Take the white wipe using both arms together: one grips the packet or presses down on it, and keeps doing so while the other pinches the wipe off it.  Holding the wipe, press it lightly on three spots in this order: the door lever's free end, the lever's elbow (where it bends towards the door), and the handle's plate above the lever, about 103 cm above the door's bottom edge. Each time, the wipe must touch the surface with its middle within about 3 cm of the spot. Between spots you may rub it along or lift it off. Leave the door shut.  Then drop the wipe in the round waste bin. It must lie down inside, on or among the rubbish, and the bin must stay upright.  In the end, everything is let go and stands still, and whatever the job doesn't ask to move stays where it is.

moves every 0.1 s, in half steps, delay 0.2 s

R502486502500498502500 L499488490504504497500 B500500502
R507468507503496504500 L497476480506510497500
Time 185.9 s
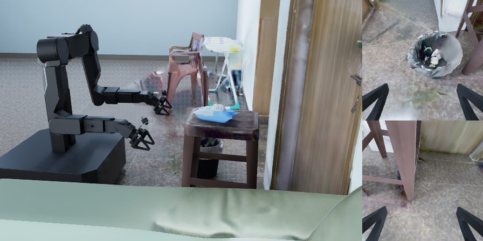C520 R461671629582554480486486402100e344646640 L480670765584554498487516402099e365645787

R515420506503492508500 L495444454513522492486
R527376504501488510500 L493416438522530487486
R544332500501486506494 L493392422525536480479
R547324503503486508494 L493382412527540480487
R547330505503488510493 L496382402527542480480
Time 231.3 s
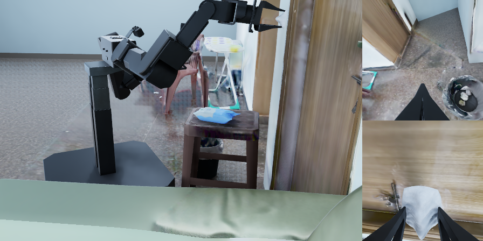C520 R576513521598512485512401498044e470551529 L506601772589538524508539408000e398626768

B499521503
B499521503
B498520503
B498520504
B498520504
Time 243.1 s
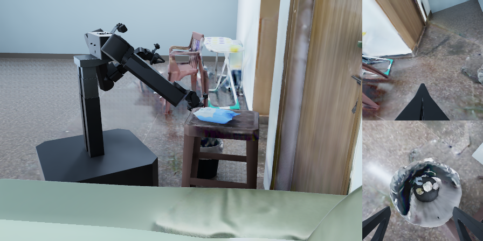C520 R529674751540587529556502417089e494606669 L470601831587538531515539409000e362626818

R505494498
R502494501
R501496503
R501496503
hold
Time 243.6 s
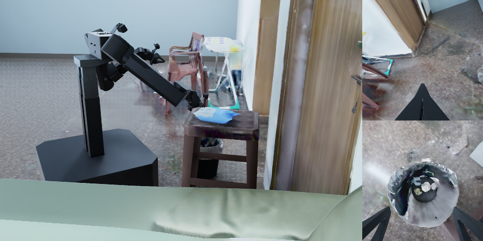C520 R530673750541587528556501417089e494606668 L470601831587538531515539409000e362626818

R502496501
R502496501
R502496501
hold
R502496501
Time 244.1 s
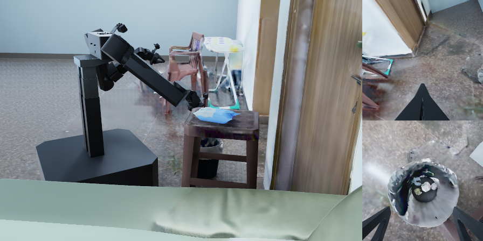C520 R530673750541587528556501417089e494606668 L470601831587538531515539409000e362626818

R502496501
hold
hold
R500496500
R499496502
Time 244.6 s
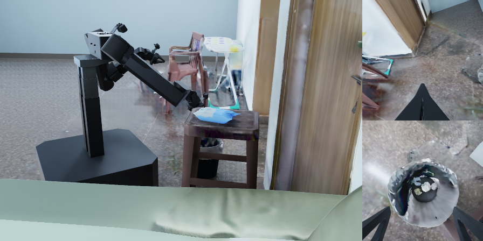C520 R530673750541587528556501417089e494606668 L470601831587538531515539409000e362626818

done
